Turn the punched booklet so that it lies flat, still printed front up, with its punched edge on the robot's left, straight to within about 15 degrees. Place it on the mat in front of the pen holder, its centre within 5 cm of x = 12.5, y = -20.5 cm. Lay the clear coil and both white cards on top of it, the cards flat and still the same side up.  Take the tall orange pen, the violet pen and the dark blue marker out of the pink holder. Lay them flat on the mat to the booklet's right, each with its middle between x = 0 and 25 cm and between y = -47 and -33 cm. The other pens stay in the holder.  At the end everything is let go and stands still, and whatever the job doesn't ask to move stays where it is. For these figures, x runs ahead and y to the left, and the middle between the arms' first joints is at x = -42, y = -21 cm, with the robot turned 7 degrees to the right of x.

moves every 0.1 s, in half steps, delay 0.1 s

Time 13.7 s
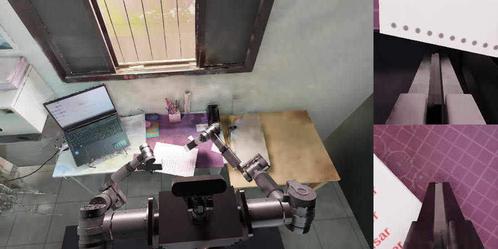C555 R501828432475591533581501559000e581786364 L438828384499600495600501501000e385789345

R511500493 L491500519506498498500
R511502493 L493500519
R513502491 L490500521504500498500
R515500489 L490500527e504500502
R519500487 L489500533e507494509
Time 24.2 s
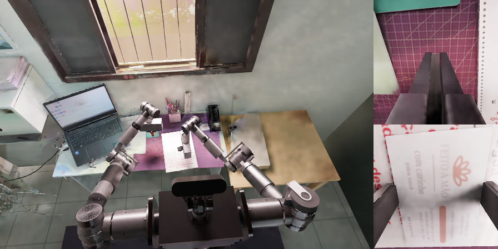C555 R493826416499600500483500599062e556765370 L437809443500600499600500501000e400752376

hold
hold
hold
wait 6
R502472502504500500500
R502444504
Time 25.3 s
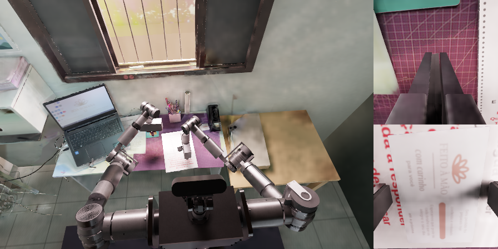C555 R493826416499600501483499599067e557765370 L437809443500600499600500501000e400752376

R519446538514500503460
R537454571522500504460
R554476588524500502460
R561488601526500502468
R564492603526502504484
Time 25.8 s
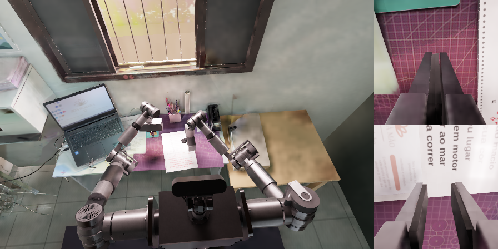C555 R500815430497599516483484597008e564765374 L437809443500600499600500501000e400752376

R564492603526502504500e546520507
R565496601524500502500e540518503
R561496597522502504500
R561500595524502504500
R559506593524500504500
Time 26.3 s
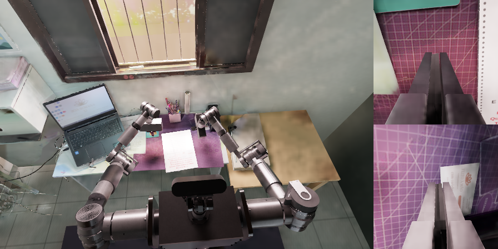C555 R515813457494592539484460590000e576769377 L437809443500600499600500501000e400752376

R542532557512502501500
R524554524e497522482
R508540507e487520481
R498522496
R498506498
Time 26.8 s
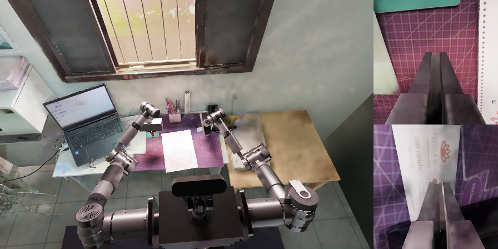C555 R523820468493588547485453587000e580773375 L437809443500600499600500501000e400752376

hold
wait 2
R500526504
R499550510
R502542504
R500520498
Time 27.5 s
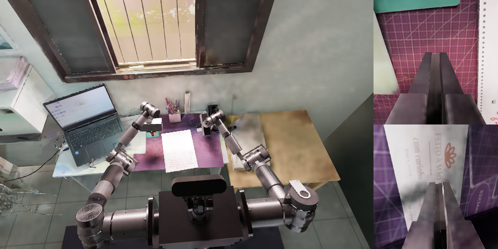C555 R523826470493588547485452587000e580774374 L437809443500600499600500501000e400752376

R498508498
R500506498
R501504482e497520482
R503502466e502532472
R500506450
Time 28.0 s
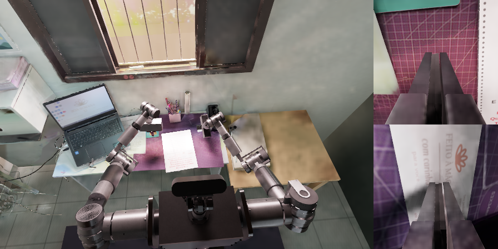C555 R523828468493588547485452587000e580776372 L437809443500600499600500501000e400752376

R504504446
R506504442
R504504440
R504504440
R506504440
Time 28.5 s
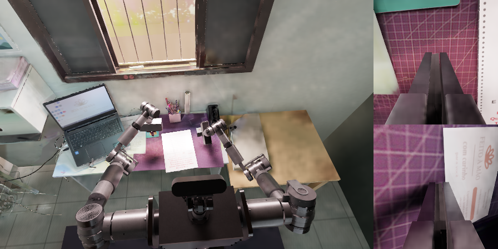C555 R524828453493588547485453587000e583786365 L437809443500600499600500501000e400752376

R504504444
R504504448
R502480472492498499540
R502456494484498497540
R501448510454500493540
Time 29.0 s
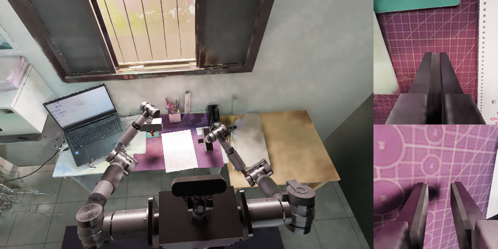C555 R525826441494590543484457589027e584788362 L437809443500600499600500501000e400752376

R495448516429500491538
R490460521446500494525
R491484515468500496505
R496504506484500499500
R496500506
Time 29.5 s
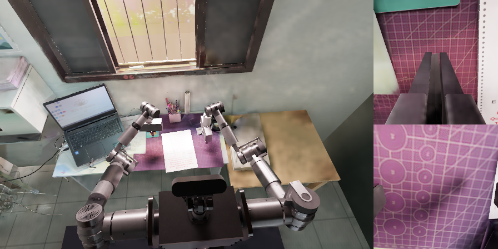C555 R526821443500600501482499598076e571761380 L437809443500600499600500501000e400752376

R498504500
hold
hold
hold
R498500528516500501460
R494500556530500504460
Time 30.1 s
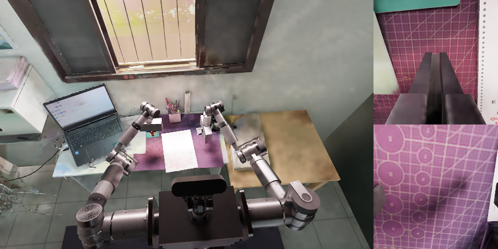C555 R525821445499600503482497598067e571761380 L437809443500600499600500501000e400752376

R495502570540500507460
R494500580546500507460
R496504582546502507474
R496504582546502507500
R497514562538500505500
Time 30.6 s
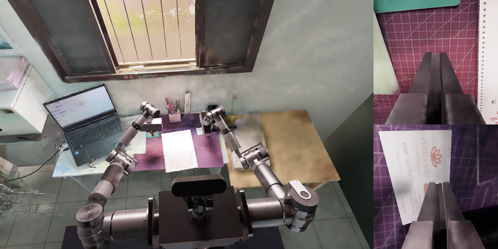C555 R522819466492591542484458589000e576771375 L437809443500600499600500501000e400752376

R498524548530500504500e506540468
R500538524514500501500e498528476
R500548502
R500532498
R500516496
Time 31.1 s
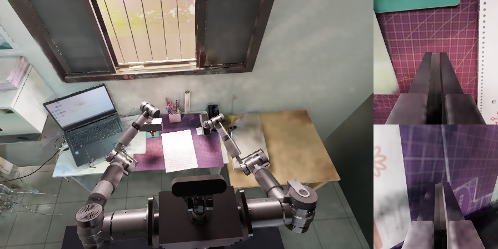C555 R522826476490581557486442580000e578778370 L437809443500600499600500501000e400752376

R498508498
R500508500
R500504494
R501500486
R502502478
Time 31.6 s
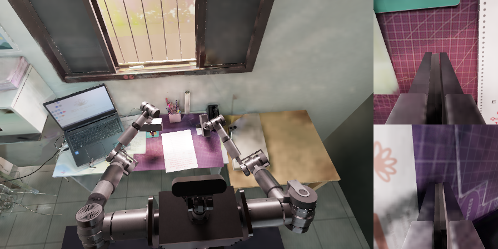C555 R522828475490582557485442580000e578779369 L437809443500600499600500501000e400752376

R502502474
R502502472
R502502472
R501504484
R500504494
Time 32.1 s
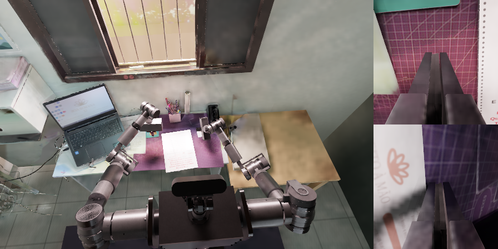C555 R522828468490582557485442580000e580783366 L437809443500600499600500501000e400752376

hold
hold
R501500490
R501500482
R502502476
R502502472
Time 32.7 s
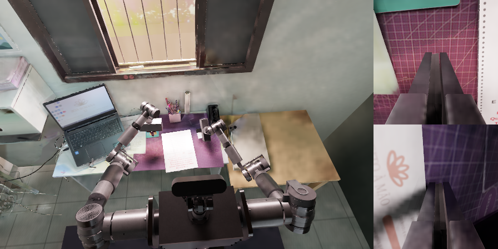C555 R522828465490582557485442580000e581785364 L437809443500600499600500501000e400752376

R502502470
R502502470
R502502470
R502500470
R502502474
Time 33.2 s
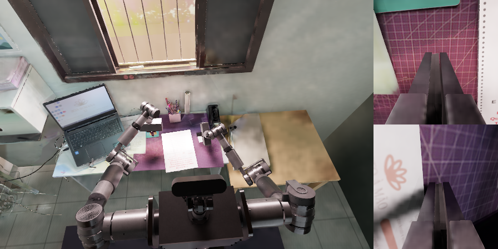C555 R522828458490582557485442580000e582789360 L437809443500600499600500501000e400752376

R502502476
R501480484496500500500
R500458494490500499500
R499456490466500495540e475434568
R499462482444500492540e453396591
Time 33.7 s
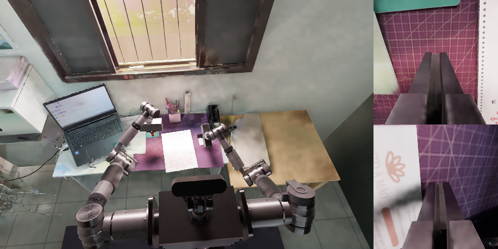C555 R524825451492587549484451586008e581787361 L437809443500600499600500501000e400752376

R499456482439498489540
R496458476436498491537
R496478480458500495524
R495496486480500497506
R499510490492500499500
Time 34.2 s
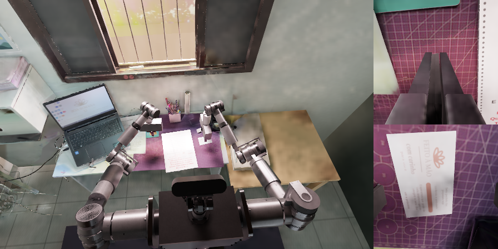C555 R524819445499600503482497598076e570760380 L437809443500600499600500501000e400752376

R498508494
R500504498
hold
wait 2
R508516499
R514532497500502500500
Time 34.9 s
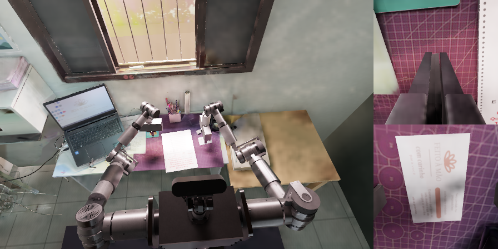C555 R524821444499600501481499598076e569760380 L437809443500600499600500501000e400752376

R512538497
R508536497
R504524498
R502514498
R500508500
